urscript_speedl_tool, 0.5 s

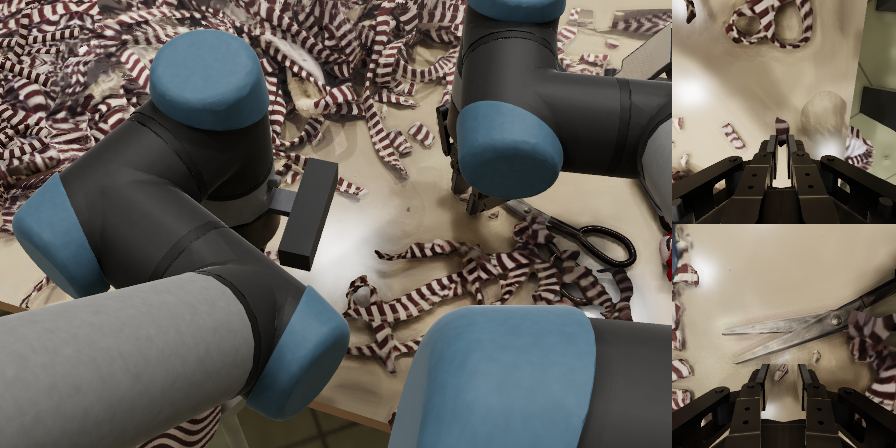R 145 745 501, 1 100 0, 47 0 -88, 24. L -83 708 374, 1 100 0, -25 0 -97, 8. Camera 768, 0 85 52, 100 0 0

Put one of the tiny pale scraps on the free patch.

speedl(in_tool([-0.001, 0.001, 0.004, 0.00, 0.00, 0.00]), a=5) # right
rq_move(189) # right
speedl(in_tool([0.000, 0.000, 0.000, 0.00, 0.00, 0.00]), a=5) # left
rq_move(244) # left
